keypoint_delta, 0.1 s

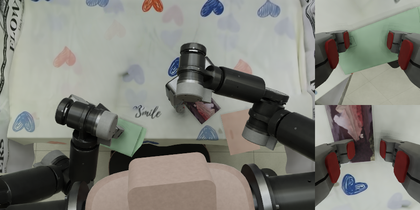R 106 1162 242, 6 100 -8, -83 0 -56, 58. L -168 1152 171, 8 99 9, 74 1 -67, 90. Camera 1173, 0 98 19, 100 0 0

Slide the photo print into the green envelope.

R499500500497500497505500502 L500500500497500503504500497
